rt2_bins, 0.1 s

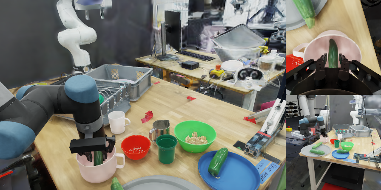R 364 -41 63, 9 21 -97, -85 53 3, 37. Camera 180 -547 521, 55 72 -42, 77 -63 -5

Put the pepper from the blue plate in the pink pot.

0 128 128 132 128 128 128 143
